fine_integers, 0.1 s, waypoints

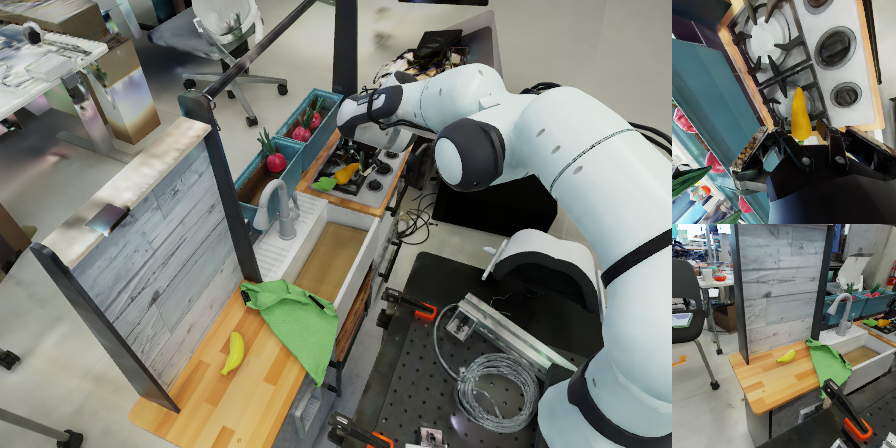R 629 -534 79, 41 -4 -91, -86 32 -40, 55. Camera 245 361 914, 29 -60 -74, -90 -43 0
62897,-53423,7916,-16158,22809,-3889,5546

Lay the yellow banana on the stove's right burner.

61005,-50995,12261,-16239,22751,-3681,5556
